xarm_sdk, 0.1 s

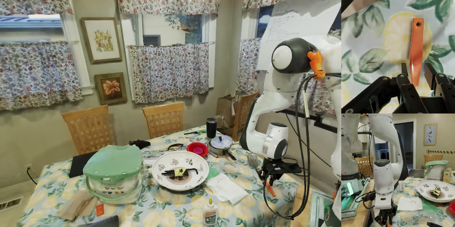R 251 -274 19, 0 0 -100, 78 62 0, 31. Camera 161 560 711, 63 -69 -36, -76 -65 -6
arm.set_servo_cartesian([250.6, -273.9, 19.0, -179.7, 0.1, 128.7])
arm.set_gripper_position(296)

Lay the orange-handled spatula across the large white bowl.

arm.set_servo_cartesian([248.7, -271.7, 20.1, -179.8, 0.0, 128.7])
arm.set_gripper_position(293)
